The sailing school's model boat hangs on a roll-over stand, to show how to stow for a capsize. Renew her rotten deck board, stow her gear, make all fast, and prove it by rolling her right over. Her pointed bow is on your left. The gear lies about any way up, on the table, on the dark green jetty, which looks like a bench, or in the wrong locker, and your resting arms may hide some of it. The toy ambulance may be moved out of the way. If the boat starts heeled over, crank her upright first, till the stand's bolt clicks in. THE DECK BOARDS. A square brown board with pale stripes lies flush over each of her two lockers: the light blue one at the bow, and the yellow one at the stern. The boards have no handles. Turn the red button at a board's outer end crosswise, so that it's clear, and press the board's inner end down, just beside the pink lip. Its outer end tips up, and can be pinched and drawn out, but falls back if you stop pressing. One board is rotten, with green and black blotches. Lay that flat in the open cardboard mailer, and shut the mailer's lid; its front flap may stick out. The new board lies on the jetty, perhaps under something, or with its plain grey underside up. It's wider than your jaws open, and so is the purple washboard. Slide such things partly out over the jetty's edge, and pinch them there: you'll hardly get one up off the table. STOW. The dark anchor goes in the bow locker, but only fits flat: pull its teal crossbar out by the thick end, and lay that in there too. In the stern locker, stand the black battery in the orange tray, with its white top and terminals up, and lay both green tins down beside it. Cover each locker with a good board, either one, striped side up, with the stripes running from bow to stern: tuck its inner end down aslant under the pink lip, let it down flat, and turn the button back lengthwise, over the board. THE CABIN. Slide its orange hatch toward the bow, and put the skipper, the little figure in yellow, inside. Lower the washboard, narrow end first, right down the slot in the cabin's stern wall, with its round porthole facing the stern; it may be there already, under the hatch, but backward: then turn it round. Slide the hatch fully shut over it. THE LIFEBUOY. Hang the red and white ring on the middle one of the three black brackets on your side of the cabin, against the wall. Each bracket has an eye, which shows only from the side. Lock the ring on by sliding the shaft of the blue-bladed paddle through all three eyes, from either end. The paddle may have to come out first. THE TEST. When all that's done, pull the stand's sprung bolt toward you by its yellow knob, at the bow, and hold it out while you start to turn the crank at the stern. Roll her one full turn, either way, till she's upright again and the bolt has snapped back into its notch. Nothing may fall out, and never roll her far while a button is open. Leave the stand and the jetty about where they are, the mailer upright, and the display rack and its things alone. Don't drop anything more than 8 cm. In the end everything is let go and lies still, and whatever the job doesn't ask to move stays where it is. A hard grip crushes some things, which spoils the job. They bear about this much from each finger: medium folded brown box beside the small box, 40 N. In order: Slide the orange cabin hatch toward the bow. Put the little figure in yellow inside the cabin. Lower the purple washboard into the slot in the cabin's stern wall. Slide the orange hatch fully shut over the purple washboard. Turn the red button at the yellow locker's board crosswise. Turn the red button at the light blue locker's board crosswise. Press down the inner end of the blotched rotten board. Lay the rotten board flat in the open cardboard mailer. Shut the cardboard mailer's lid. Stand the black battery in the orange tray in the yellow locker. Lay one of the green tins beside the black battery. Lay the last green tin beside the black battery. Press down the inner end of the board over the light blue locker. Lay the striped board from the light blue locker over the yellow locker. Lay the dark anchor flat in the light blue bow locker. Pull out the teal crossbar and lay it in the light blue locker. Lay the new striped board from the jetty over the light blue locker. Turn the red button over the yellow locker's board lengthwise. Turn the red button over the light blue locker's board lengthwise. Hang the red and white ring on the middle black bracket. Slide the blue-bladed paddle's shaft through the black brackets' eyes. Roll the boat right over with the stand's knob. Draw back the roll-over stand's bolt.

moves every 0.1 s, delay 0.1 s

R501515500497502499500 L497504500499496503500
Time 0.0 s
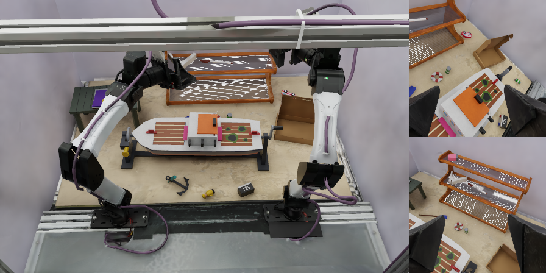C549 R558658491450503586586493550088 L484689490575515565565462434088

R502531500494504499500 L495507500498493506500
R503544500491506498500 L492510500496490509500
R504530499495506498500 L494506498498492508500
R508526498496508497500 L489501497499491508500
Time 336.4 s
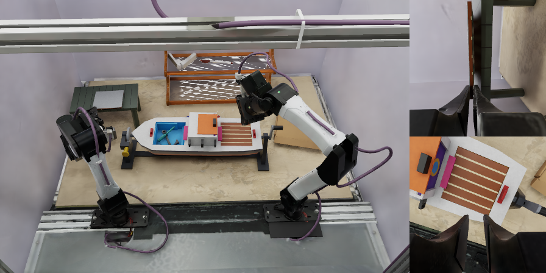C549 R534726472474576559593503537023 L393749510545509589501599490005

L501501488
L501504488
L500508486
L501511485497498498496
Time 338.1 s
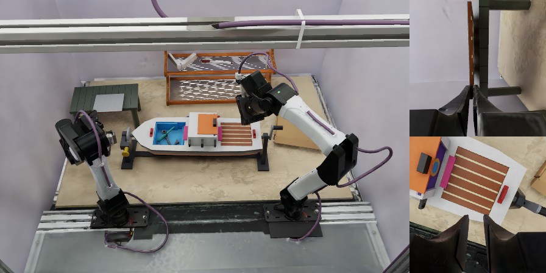C549 R534726472474576559593503537023 L394749505545509589500599490006

L499506500500499500527
L499505501
L498506501
L498507501
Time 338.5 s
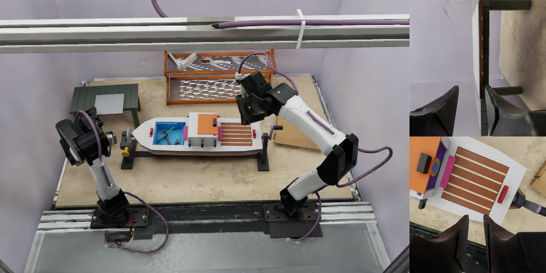C549 R534726472474576559593503537023 L394749504545508589499600491036

L498507501
L499508501
L498507501
L499505501
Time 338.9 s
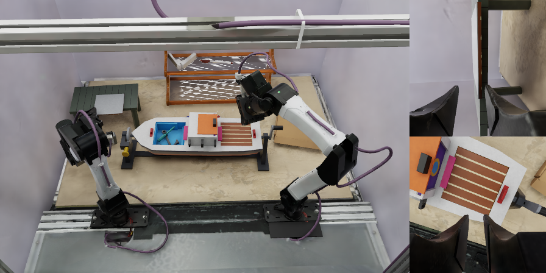C549 R534726472474576559593503537023 L394750504545508589500600491036

L498502501
hold
hold
hold
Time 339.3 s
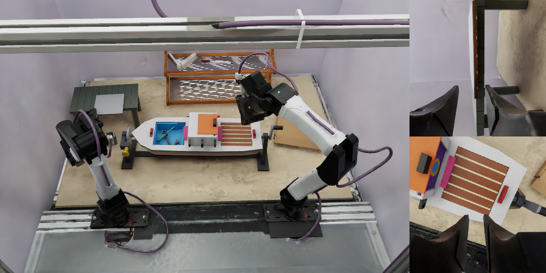C549 R534726472474576559593503537023 L394751505545509589500600490036

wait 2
L501500503
L502500506500501499500
L503499506
L502498508
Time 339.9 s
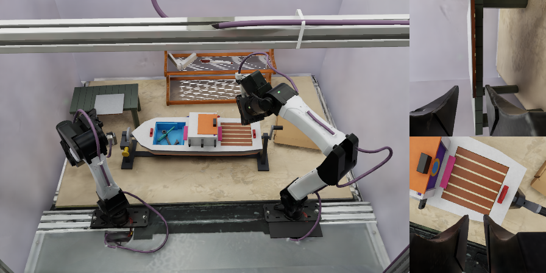C549 R534726472474576559593503537023 L393752505544509589501599490036

L504495510501502500500
L504494510
L504493509
L502490508
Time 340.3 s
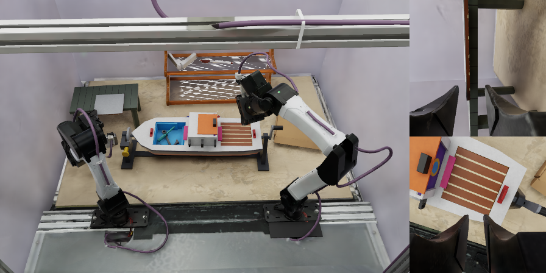C549 R534726472474576559593503537023 L394753505544510589502599488036

L502489508
L502489507
L502490507
L502491506
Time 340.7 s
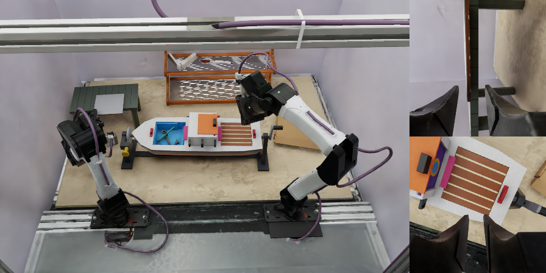C549 R534726472474576559593503537023 L394753506545509589501599489036

L501495503
L501498501
hold
hold
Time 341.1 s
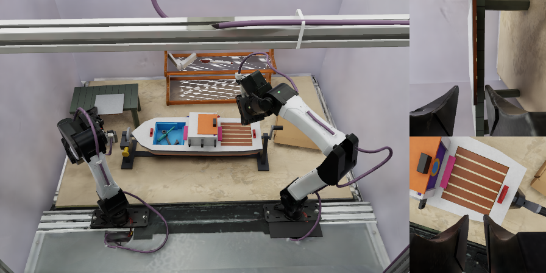C549 R534726472474576559593503537023 L394751507545509589501599490036

L500496500500500500476
L500494500500501500476
L500494500500501500471
L501495500500500500487
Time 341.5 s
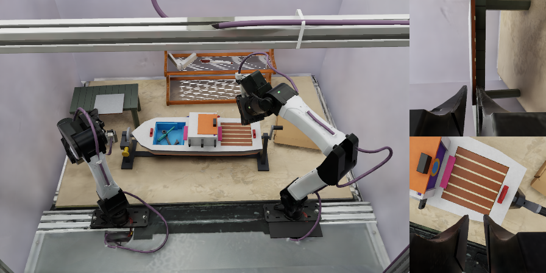C549 R534726472474576559593503537023 L394751508545509589501599490010

L502496499500500500494
L502499498
L502499498
L502499498
L502499498
L502500498
